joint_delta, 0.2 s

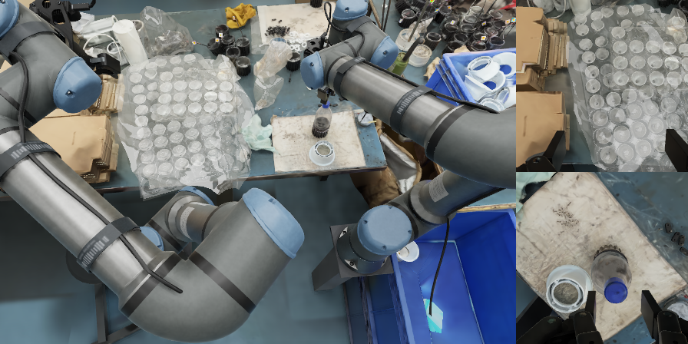R joints -67 -87 -114 -70 90 -27, 456 -254 195, -1 -1 -100, 76 -65 0, 42. L joints -44 -53 -110 -85 70 41, 373 363 430, 49 0 -87, 0 -100 0, 88. Camera -194 24 961, 46 -3 -89, -9 -100 -1

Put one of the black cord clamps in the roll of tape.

R500506509486500500499
